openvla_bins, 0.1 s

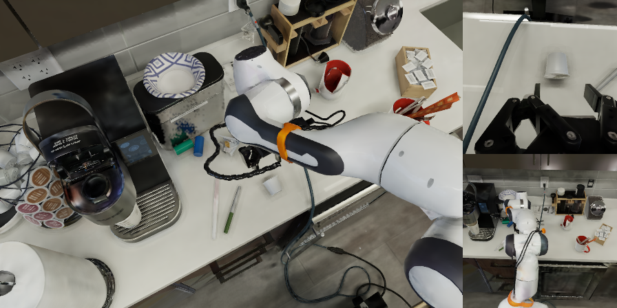R 103 30 888, 19 70 69, -86 45 -22, 66. Camera 902, 0 -43 -90

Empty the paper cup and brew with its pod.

128 128 128 128 128 128 190
